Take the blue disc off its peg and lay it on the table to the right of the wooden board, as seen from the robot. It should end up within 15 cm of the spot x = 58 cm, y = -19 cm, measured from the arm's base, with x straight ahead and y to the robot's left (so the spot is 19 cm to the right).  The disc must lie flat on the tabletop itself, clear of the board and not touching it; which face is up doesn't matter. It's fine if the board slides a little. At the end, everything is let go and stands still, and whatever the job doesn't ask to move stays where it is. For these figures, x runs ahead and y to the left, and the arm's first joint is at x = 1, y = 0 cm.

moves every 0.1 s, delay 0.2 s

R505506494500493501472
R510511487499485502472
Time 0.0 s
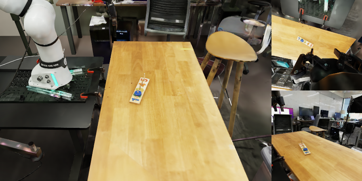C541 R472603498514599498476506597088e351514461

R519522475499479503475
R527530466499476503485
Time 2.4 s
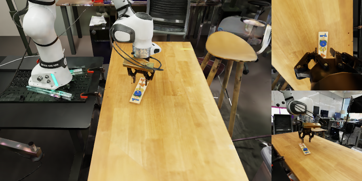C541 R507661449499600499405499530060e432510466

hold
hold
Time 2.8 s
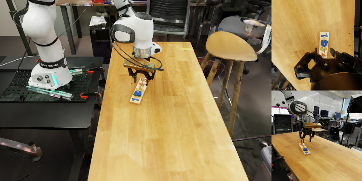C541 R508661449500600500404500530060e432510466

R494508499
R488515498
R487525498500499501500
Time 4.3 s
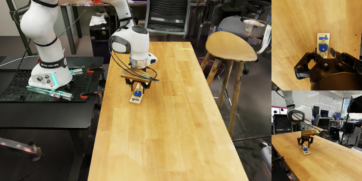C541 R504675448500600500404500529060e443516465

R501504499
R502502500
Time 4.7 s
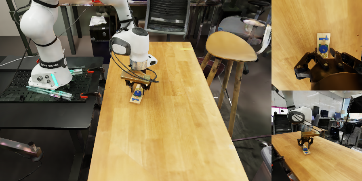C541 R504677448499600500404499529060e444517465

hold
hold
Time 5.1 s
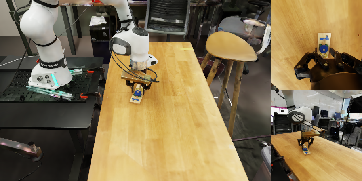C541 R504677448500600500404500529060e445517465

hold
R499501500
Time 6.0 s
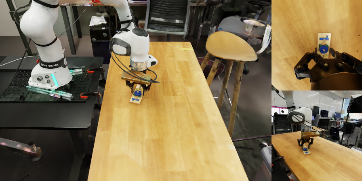C541 R504678448499600500404499529060e445518465

R498500500500500500460
R497500500500500500460
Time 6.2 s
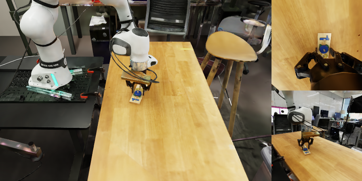C541 R504678448500600500404500529048e445518465

R497499500500500500462
R497499500500500500463
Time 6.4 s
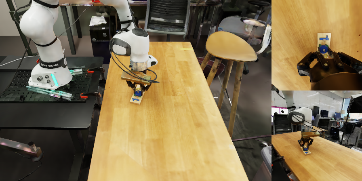C541 R504678448500600500404500529038e445518465

R497499500500500500463
R497499500
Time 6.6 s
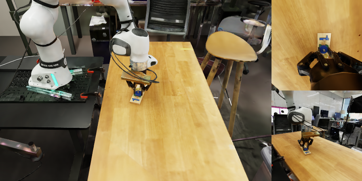C541 R504678448500600500404500529038e445518465

R497499500
R497499500
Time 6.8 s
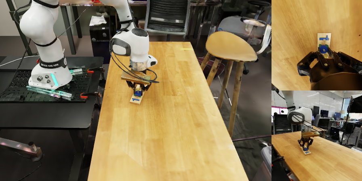C541 R504678448500600500404500529038e445518465

R497499500
R496496501
R495493501
R495489501
R496484501
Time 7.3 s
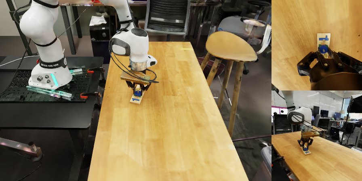C541 R503678448500600500404500529038e445517465

R499479501
R501475501
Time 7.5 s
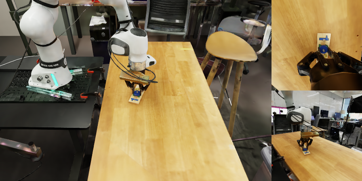C541 R502677448500600500404500529038e444517465

R502472501
R501469502
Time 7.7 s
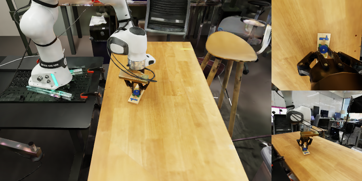C541 R502675448501600500404501529038e442515465

R506468498
R511466494
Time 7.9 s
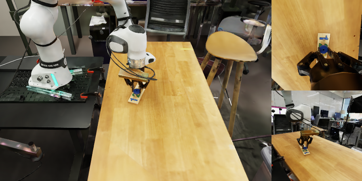C541 R502672448501600500404501528038e440514465

R522470484
R533474474
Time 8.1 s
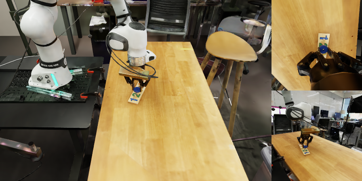C541 R503670447501600500404501528038e437512464

R547482462
R557490451
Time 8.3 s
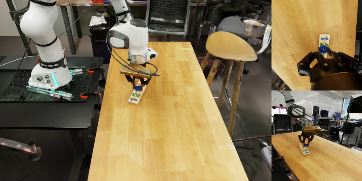C541 R506665444502600501404502528038e435511464

R563502443499499503490
R566513439499499504490
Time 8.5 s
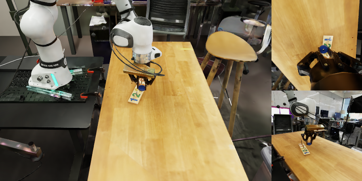C541 R512661439503600501404503529038e436512462

R562526444499499504490
R558534452499499504490
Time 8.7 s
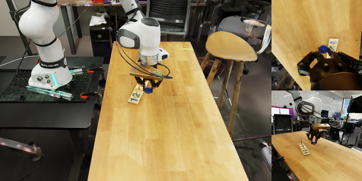C541 R520661430503600501404503529038e441515460

R549539466500499503490
R542541476
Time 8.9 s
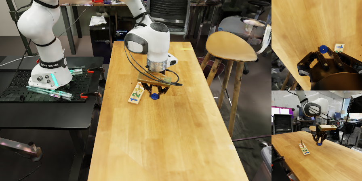C541 R527664421502600500404502529038e447520457

R533537486
R526533492
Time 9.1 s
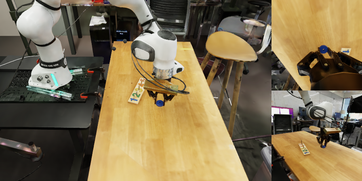C541 R531668417502600499404502529038e451524455

R520525496
R517520498
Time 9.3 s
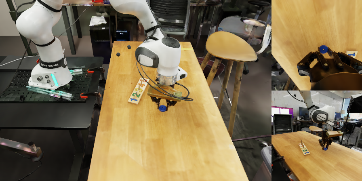C541 R534675415501600499404501529038e457529453

R514514499
R513511500
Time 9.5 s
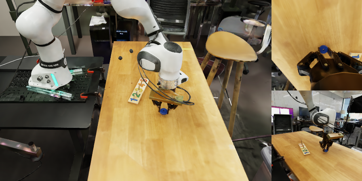C541 R535678414500600500404500529038e459532452

R512507500
R512505500
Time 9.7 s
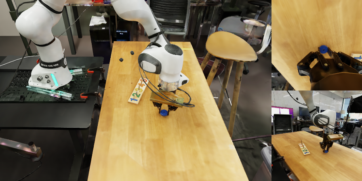C541 R535679414500600500404500529038e460533452

R511504500
R511503500
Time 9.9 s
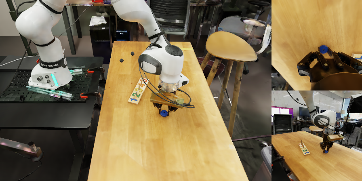C541 R536680414500600500404500529038e460534452

R511503501
R511503501
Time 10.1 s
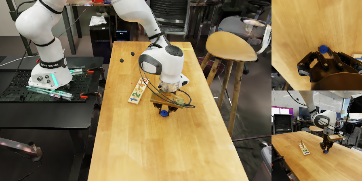C541 R536680414500600500404500529038e460534452

R509503501
R505503501
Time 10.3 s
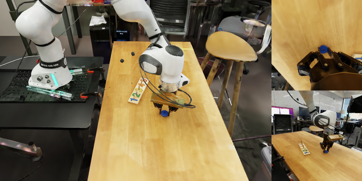C541 R537680414500600500404500529038e460534452

R502502500
hold
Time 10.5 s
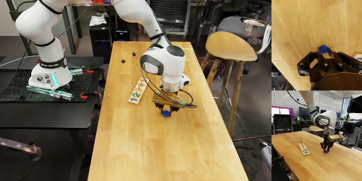C541 R538680414501600500404501528038e461535452

hold
R498500500
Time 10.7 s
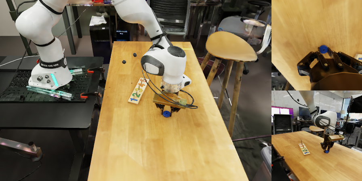C541 R539681414500600500404500528038e461536452

R498500500
R498500500
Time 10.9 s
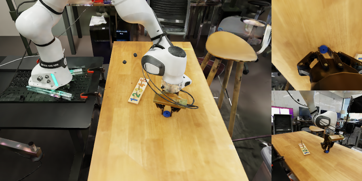C541 R539681414500600500404500528038e461536451

R498500500
R498500500
R498500500
R498500500
R498500500500500500523
R498500500500500500523
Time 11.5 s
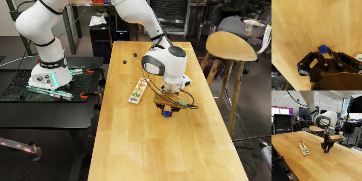C541 R539681414500600500404500528038e461536451

R498500500500500500523
R499499500499500500515
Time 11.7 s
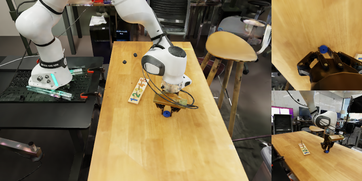C541 R539681414500600501404500528045e461536451

R499498500499500500506
hold
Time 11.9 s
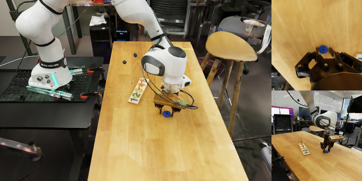C541 R538681414500600501404499528061e461536451

hold
hold
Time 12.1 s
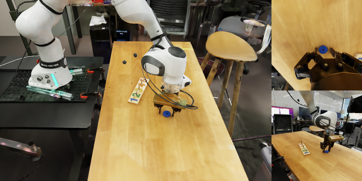C541 R538681414500600500404499528060e461536452

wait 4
R500488500
R500478500
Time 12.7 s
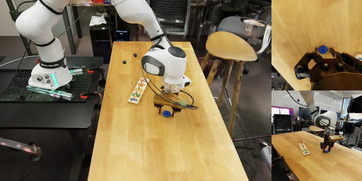C541 R538681414499600500404499528060e461536452

R500465500
R498454501
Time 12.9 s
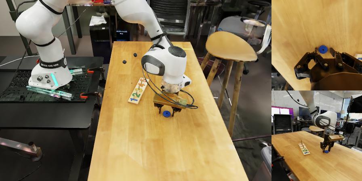C541 R539680414500600500404500528060e461535452

R496453501
R494455502
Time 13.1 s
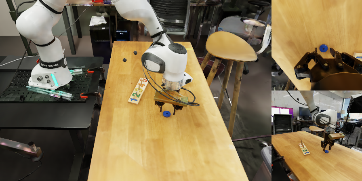C541 R540674414501600499404501528060e459532453

R493469502
R493483502
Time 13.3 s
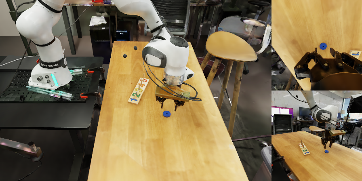C541 R540669414501600500404501528060e457530453

R494494501
R495500501
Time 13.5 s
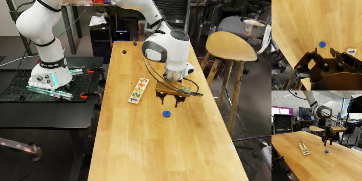C541 R540663414502600500404501528060e454526454

R496501500
R498500500
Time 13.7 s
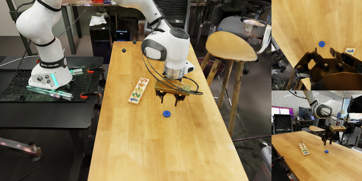C541 R539663414501600500404501528060e453526454

hold
hold
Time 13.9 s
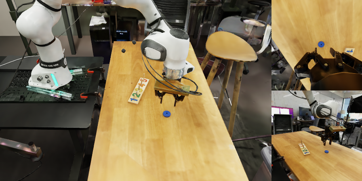C541 R538663414500600500404500528060e453526454

hold
R501498500
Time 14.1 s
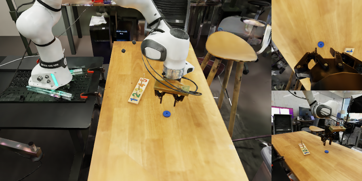C541 R538663414500600500404500528060e453526454

R501498500
R501499499
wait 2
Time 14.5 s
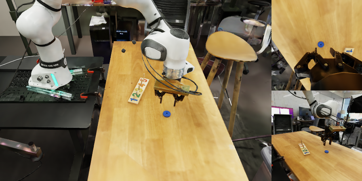C541 R538663414500600500404500528060e453526454

hold
hold
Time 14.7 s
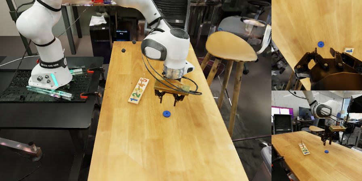C541 R538663414500600500404500528060e453526454

hold
hold
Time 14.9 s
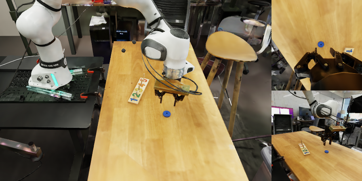C541 R538663414500600500404500528060e453526454

hold
hold
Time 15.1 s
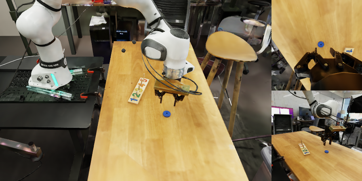C541 R538663414500600500404500528060e453526454

hold
hold
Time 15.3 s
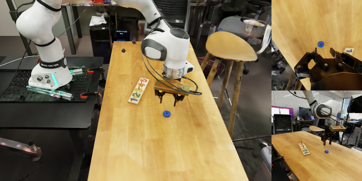C541 R538663414500600500404500529060e453526454

hold
hold
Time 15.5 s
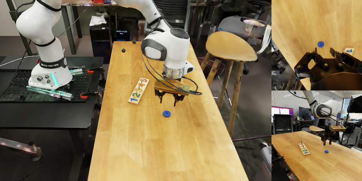C541 R538663414500600500404500529060e453526454

hold
